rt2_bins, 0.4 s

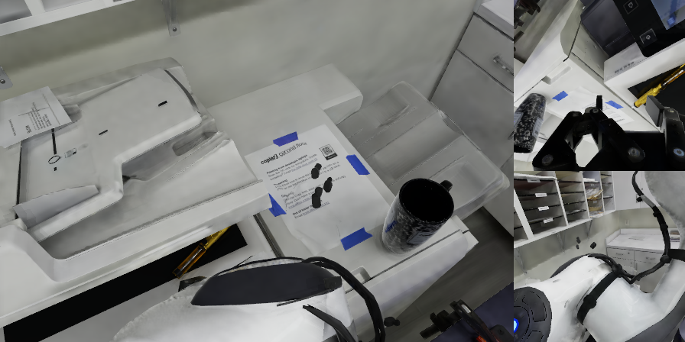R 393 253 129, 30 -38 -87, 72 70 -6, 60. Camera 235 333 692, 48 -30 -82, -53 -85 0

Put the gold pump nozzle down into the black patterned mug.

0 157 152 97 118 97 132 80
